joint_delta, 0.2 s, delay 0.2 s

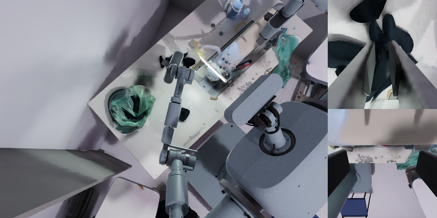R joints -158 -39 -118 -117 95 135 61, 313 -418 313, 0 -1 -100, -2 -100 1, 88. L joints -161 -115 142 -62 -1 72 -82, 555 -108 47, 29 -30 -91, 35 -85 39, 16. Camera 257 237 1312, 12 -12 -99, -69 -73 0

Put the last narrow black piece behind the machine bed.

L496508522510485486485514
